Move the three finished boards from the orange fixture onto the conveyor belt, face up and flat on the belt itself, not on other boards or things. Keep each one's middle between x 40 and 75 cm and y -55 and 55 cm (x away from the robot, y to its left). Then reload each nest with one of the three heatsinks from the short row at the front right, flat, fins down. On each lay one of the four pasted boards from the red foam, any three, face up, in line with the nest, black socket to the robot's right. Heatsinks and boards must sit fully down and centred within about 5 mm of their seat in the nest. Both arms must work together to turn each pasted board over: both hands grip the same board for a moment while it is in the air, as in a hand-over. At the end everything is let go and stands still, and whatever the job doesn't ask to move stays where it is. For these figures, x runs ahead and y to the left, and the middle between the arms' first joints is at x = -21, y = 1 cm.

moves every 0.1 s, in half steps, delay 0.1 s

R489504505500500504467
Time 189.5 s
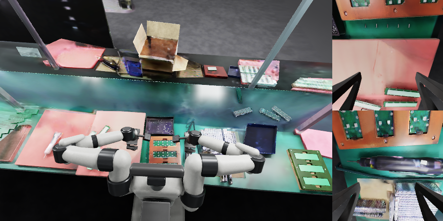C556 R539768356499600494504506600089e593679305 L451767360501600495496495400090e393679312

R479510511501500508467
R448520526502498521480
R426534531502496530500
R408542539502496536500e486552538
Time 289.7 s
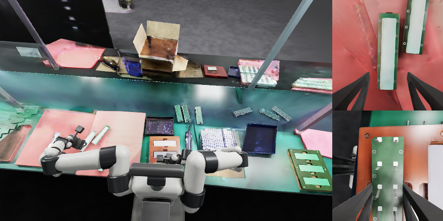C556 R499797332450586488495511599043e587698314 L357785368515592535592500460062e387677300

R505500502
R504500500
R504500500
R503500503
hold
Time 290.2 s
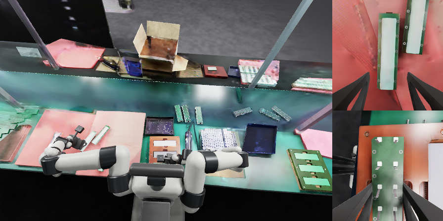C556 R500797332450586488495511599043e587698314 L357785368515592535592500460062e387677300

hold
R500500500500500500514 L500512500499502498500
R500500500500500500511 L497526499499504498500
R500500500500500500509 L501548497498506496500
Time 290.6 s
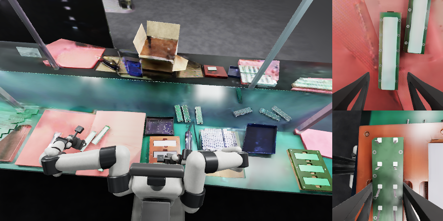C556 R500797332450586488495511599053e587698314 L356788368514593535591501460062e387680301

L506562498498506494500
L508554499498502494500
L510538498
R504504500512502488500 L508514503
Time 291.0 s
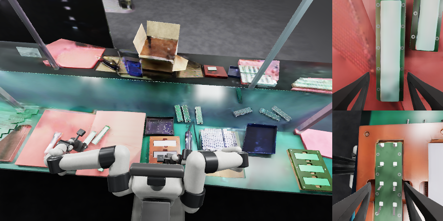C556 R500797332450586488495511599053e587698314 L356798367517593533591498458062e387687303

R507508501522504476500 L502502504
R501508497516502482500 L500496504502502499473
R497510497505498496500 L502498504502502499473
R500510500502500499485 L503498501500500500486
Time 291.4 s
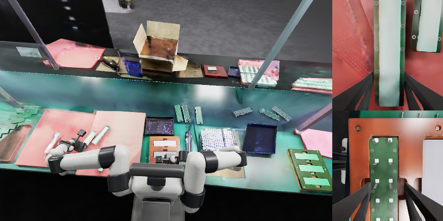C556 R501797334458591499497500600054e586699315 L356798368517592534590499457044e387688304

R503510503499500498485 L502498499499500498492
R506508504501500497491 L500498500500500500492
R500500500500500500500 L500500500500500500492
R500500500 L500500500
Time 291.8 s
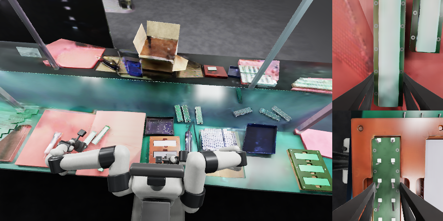C556 R501797333459591497497502600039e586699315 L356798368518592534590499457043e387688304

hold
hold
hold
hold
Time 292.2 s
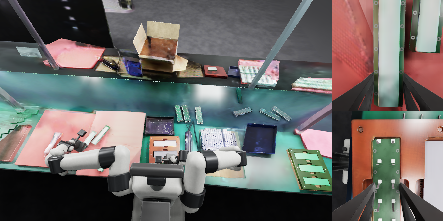C556 R501797333458591497497502600039e586699315 L356798368518592534590499457043e387687303

R500490500 L500486500
R500480500 L500472500
R502456499 L501440497
R497432497 L500406500499498498490
R498430512508494503523 L521398504495498489490
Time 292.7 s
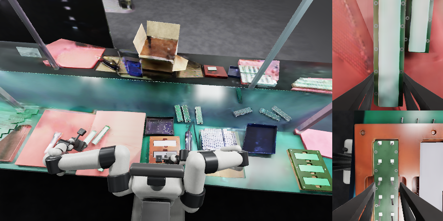C556 R500788334457590498497501600043e587693313 L359786368520592533590496457043e387680301

R503440523511492506523 L544408506490496480490
R503452538519484514514 L580442505482496466490
R497456549526476521500 L602464505479496459490
R503458559532474524500 L610472510478496457490
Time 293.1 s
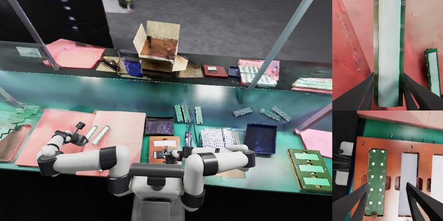C556 R499777341445583504484485597061e589684310 L373775367540589521588469464043e388673299

R510462565531476522500e504466488 L621474519479498455490
R507460569532476524500e500476496 L620470521479498455490
R503456570534474525500 L616470519479496455490
R501456569534474525500 L617472516479496455490
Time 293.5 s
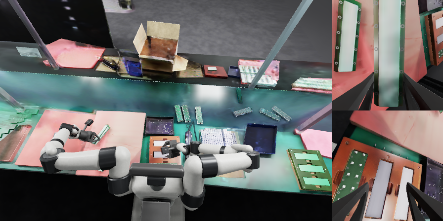C556 R499769354431572509472462588061e590681309 L394770369563577510576441473043e388675303

R501460565532476524500 L617472516479496455490
R499462561531474526500 L615472517479496455490
R494460559531472526500 L613472516477496455490
R495462561531474526500 L613472516477496455490
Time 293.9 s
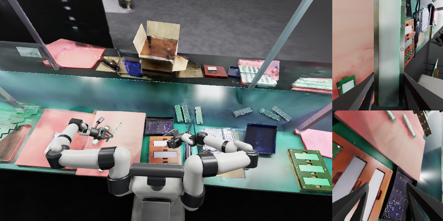C556 R501759368418556510466437570061e589684312 L417765371584554501554417487043e389681309

R490460558531474528500 L615470517479496455490
R490462558529474527500 L615470515479496455490
R489462557529472527500 L611472512477496455490
R489466550528474525500 L611472512477496455490
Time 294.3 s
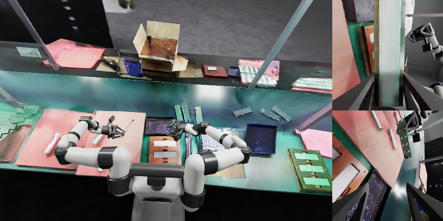C556 R501750381408538504468417546061e585692320 L439758375596526498526404502043e392689315

R487472542523478523500 L613474511476496454490
R471486525513484516500 L613476511477496455490
R459496515509490511500 L612478509475496456490
R442504502503494507500 L603478507477498460490
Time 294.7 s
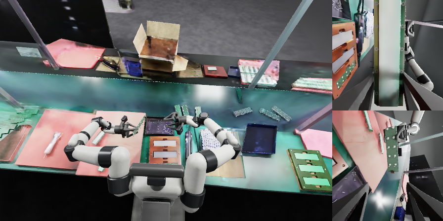C556 R497746388404528497472409530061e579700327 L462751378600494501494402518043e397698321

R436514498 L594484502478500464490
R450512499 L565492501485500474490
R463510494e490522502 L543496499489500485490
R481508495e497516499 L518500497493500494490
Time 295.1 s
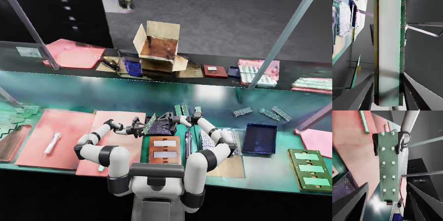C556 R488749388404528496473409531061e575704330 L476748379597474503474408528043e401706325

R488502496 L505502496
R491496499
R493496499
R493496499
